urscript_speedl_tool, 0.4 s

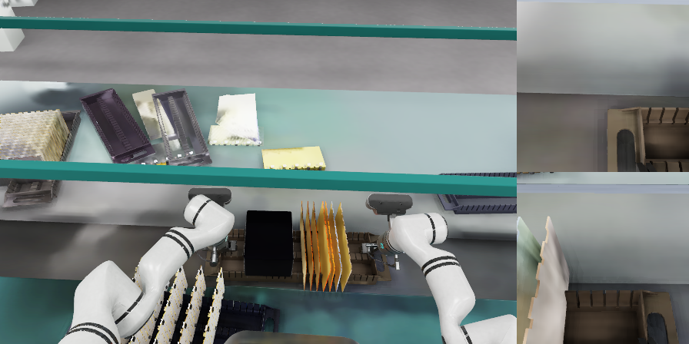R 305 847 541, 1 90 43, 100 0 -1, 3. L -98 846 544, -1 93 36, 100 1 -1, 3. Camera 884, 0 71 70, 100 0 0

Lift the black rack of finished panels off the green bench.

speedl(in_tool([0.011, 0.000, -0.018, 0.00, 0.00, 0.00]), a=5) # right
rq_move(255) # right
speedl(in_tool([0.010, 0.000, -0.018, 0.00, 0.00, 0.00]), a=5) # left
rq_move(255) # left
